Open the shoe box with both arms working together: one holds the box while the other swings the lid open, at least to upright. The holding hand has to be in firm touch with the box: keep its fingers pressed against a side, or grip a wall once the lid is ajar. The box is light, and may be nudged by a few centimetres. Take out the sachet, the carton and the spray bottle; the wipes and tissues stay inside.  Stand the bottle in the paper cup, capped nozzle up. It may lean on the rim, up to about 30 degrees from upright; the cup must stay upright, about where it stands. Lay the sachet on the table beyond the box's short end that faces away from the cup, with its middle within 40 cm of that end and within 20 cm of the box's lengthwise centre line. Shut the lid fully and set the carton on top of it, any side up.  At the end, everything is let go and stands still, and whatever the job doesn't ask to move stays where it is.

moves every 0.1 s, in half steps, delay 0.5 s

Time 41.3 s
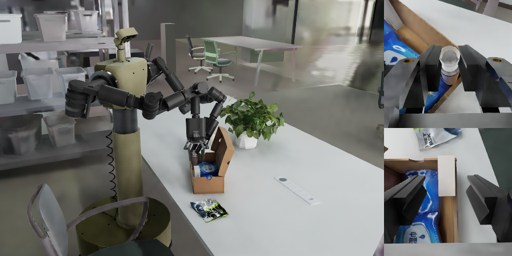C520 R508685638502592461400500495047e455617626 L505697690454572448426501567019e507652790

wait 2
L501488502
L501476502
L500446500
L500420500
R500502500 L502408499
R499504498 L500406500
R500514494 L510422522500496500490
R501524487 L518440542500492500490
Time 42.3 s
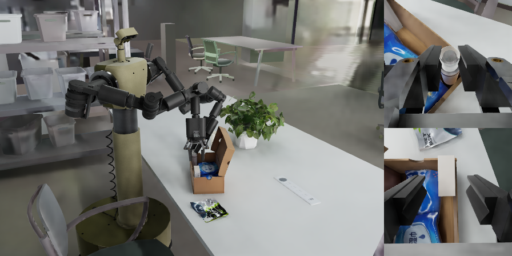C520 R508685638502592461400500495047e455617626 L504692690453572448426500567019e508650790

R501528485 L532472576500484500490
R501530485 L541492600499480498490
R501530485 L547506615500476500490
R501530485500498500500 L547506615500476500490e477530598
R501530485500498500466 L545508616500476500490e472524591
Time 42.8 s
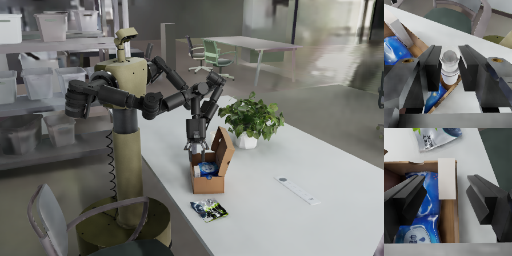C520 R508688636502592460400500495047e454618625 L506671694454571447424500565019e512644794

R501530485500500500466 L547506615501476502490
R500518489500500500476 L547506617503476501490
R502506499499500498490 L547504615502476499490
R497506499497500499490 L545504616500476500490
R498500501500500500490 L545506616500476500490
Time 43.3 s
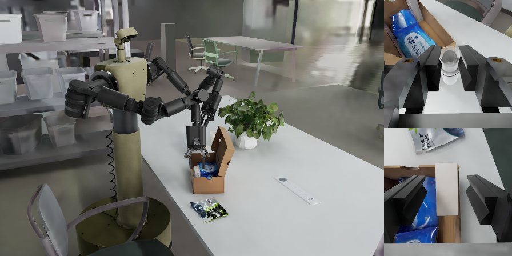C520 R509695632502592460400500495038e453622622 L518669722467571438412502548019e509648817

L545506616501476502490
L547504615501476502490
L543504604500478500490
L536504591500480500490e472500529
L523504562501488502490e484502514
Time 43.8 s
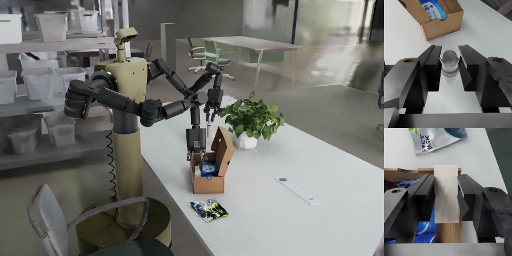C520 R509696631504591460400501493023e453624621 L533670756483571432403501525019e499650841

L514502538501492502490
L506500517
L502500506
hold
hold
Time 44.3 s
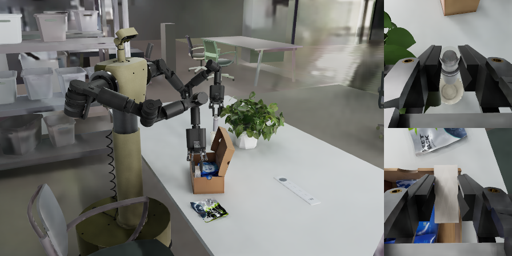C520 R509696631503592460400501493023e453624621 L542671778494571430400500509019e492649851

R500486500 L494514502
R501474502 L489526506
R503452501 L493546505
R502432499 L499562503
R503426501 L498568501
R503426501 L498566501
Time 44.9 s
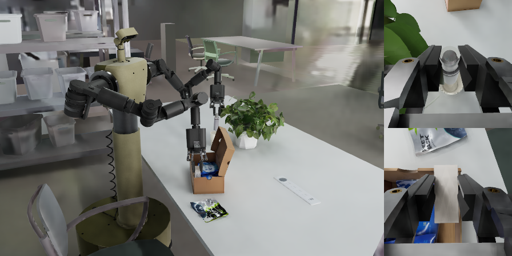C520 R509696631503592460400501493023e453623621 L542672780495571430400500508019e490650852

R501426502 L498552501
R501428502 L499540498
R478450504 L500532500e491516486
R455470506 L500526500e493514486
R439486508 L500514500500500500524
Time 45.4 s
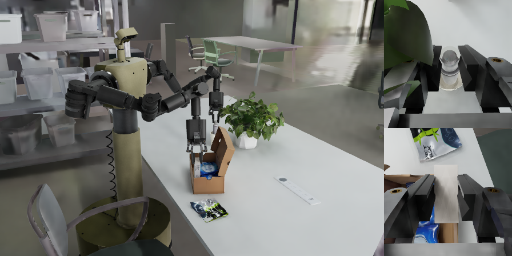C520 R509681631502592460400500494023e455616620 L541687781495571430400501508019e485655851

R433494508 L500506500500500500524
R446498505 L500502500500500500523
R463498503 L500500500500500500507
R484498502
R496500500e500494494
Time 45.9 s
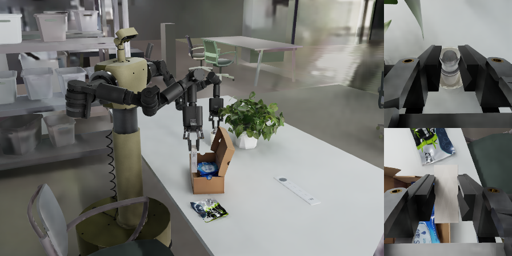C520 R499668633503592460400501494023e455612618 L542695781495572430400501508027e482659849

hold
hold
hold
hold
hold
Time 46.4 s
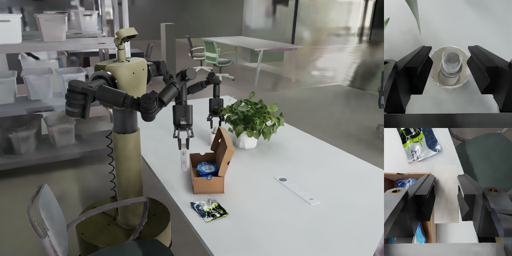C520 R492668634502592460400500494023e454616615 L541695781495572430400501508041e482659848

hold
L500488504
L499478509
L500460511
L500446513500498500500
L497444492499494503460
L491448471498490507460
L490450455499488509471
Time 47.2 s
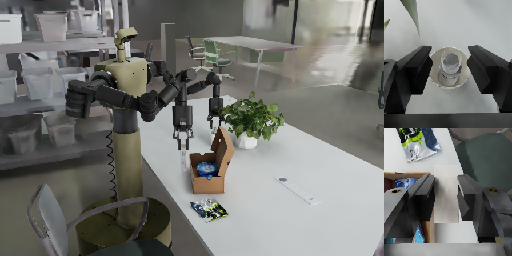C520 R492668634503592460400500493023e454616615 L541692782494571430400500508041e483658849

L488450445499488509491
L490452438497490510500
L495454434497490510500e531502463
L499460423498490511500e538502452
L504466418498492511500
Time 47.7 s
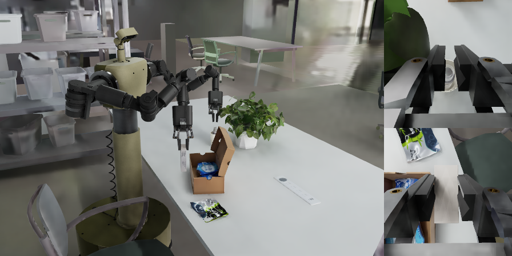C520 R492668634503592460400500493023e454616615 L540679778496571430400495500000e486656849

L510476407499494513500
L516482398497494516500
L523492389497496516500
L527498381498496518500
L533506370499498520500
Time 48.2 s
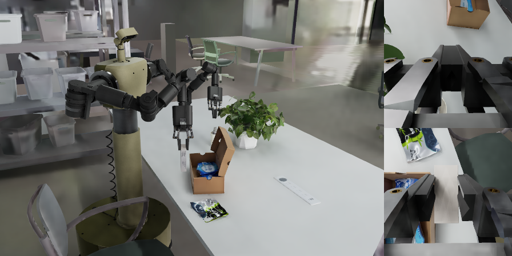C520 R492668634503592460400500493023e454616615 L538669759495569428402483490000e495655839

L537514365499498522500
L541518357502498523500e544456377
L543518352502500523500e543434369
L539514362501502521500
L537512375501502519500
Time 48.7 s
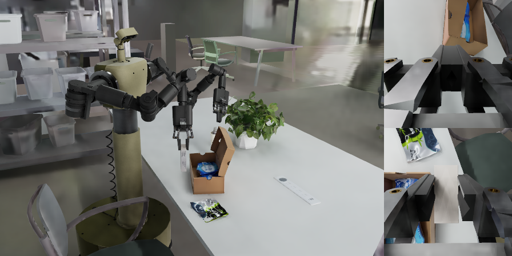C520 R492668634503592460400500493024e454616615 L545668729487567427407466486000e507649819

L525506412500500513500
L513498444501498508500
L506500475
L504494492
hold
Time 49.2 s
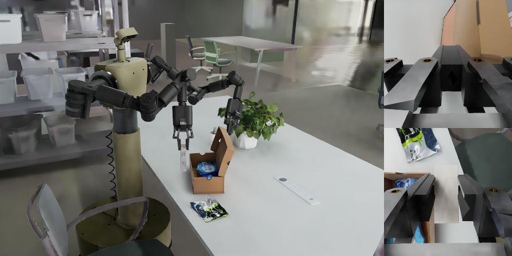C520 R492668634503592460400500493024e454616615 L556674691473564428416448486000e517632790

hold
hold
hold
L489496500
L478492499
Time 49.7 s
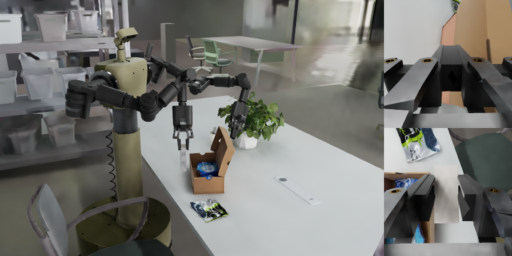C520 R492668634503592460400500493024e454616615 L557674686471564428417446485000e519620781

L464492501
L456490501
L443490502501502497500
L434490501
L428498501504502499500
L427506499506500498500
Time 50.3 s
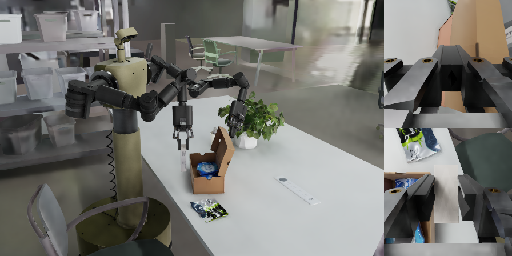C520 R492668634503592460400500493024e454616615 L553671685472563428417446485000e518627783

L428514497
L431522498504502499500
L434532499
L435538496504500499500
L441546496506500498500
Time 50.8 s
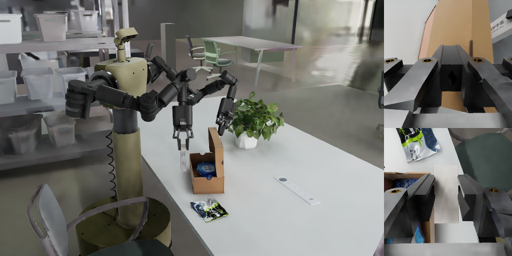C520 R492668634503592460400500493024e454616615 L535669685473565429416448484000e511644787

L445550497
L443546495504500499500
L438540493
L449546493504500499500
L460554496
